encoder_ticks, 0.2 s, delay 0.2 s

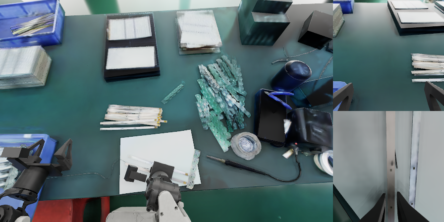R joints 19 -4 17 119 87 -33 84, 363 -83 20, 25 11 -96, 94 -28 21, 14. L joints -30 3 2 -125 5 25 1, 451 234 134, 94 -3 -35, -3 -100 3, 89. Camera 333 -113 624, 42 0 -91, 0 -100 0
2261,2005,2239,3405,3037,1676,2999,14,1704,2086,2067,626,2105,2334,2063,89

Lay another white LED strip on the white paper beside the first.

2261,2005,2239,3405,3037,1677,2999,25,1703,2087,2069,629,2106,2331,2065,89
